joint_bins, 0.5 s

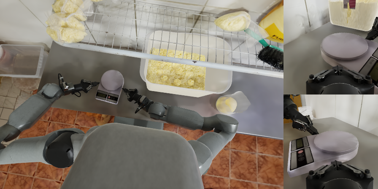R joints -25 43 -59 121 46 -12 19, 329 131 46, 41 80 -43, 89 -45 1, 0. L joints 121 -16 -55 -104 -45 -10 37, 346 298 47, 48 -71 -51, -83 -55 -1, 0. Camera 124 -33 963, 20 3 -98, 15 -99 0

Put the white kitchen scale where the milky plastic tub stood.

136 90 121 139 118 147 82 0 150 99 110 93 151 144 121 0
